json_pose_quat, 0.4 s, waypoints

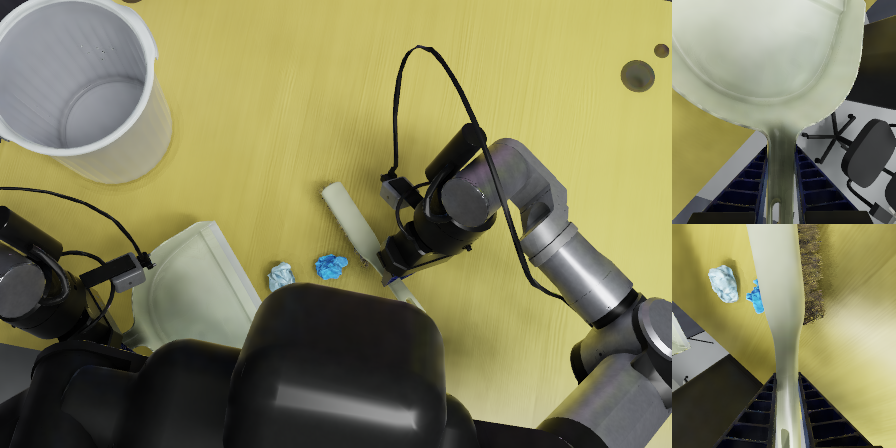R 247 -76 99, -34 36 -87, 48 -73 -48, 22. L 73 278 144, -16 -43 -89, -59 -68 43, 26. Camera 80 -23 1300, 19 4 -98, 19 -98 0
{"right": {"position": [0.247, -0.076, 0.099], "rotation": [0.228, -0.924, -0.285, 0.111], "gripper": 0.022}, "left": {"position": [0.073, 0.278, 0.144], "rotation": [0.234, 0.916, -0.326, -0.005], "gripper": 0.026}}

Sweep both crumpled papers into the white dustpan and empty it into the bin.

{"right": {"position": [0.242, -0.083, 0.083], "rotation": [0.227, -0.925, -0.284, 0.112], "gripper": 0.000}, "left": {"position": [0.071, 0.278, 0.092], "rotation": [0.232, 0.918, -0.319, -0.021], "gripper": 0.000}}
